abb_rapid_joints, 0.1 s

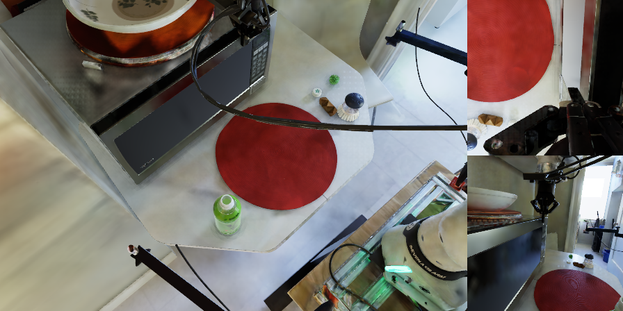R joints -18 14 21 -105 -6 118 91, 622 10 295, 1 0 -100, 100 6 1, 0. Camera 191 410 826, 34 -29 -89, -64 -77 0
MoveAbsJ [-18.4,14.4,21.0,-104.5,-6.3,118.3,91.0], vmax, fine, tool0;
g_MoveTo 0.1;

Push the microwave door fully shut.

MoveAbsJ [-18.1,15.9,20.9,-103.2,-7.2,117.9,90.2], vmax, fine, tool0;
g_MoveTo 0.3;
